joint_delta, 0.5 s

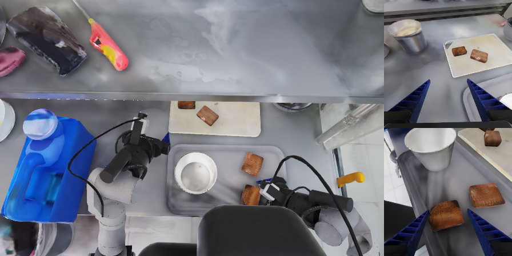R joints 18 -50 2 -142 -67 62 -122, 233 -146 39, 32 63 -71, 87 -49 -4, 88. L joints -6 12 5 -139 23 83 91, 424 188 115, 77 -24 -59, -26 -96 5, 88. Camera 119 57 957, 35 1 -94, 2 -100 0

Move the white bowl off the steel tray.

R263539521646534564685501 L546585470484737470557449
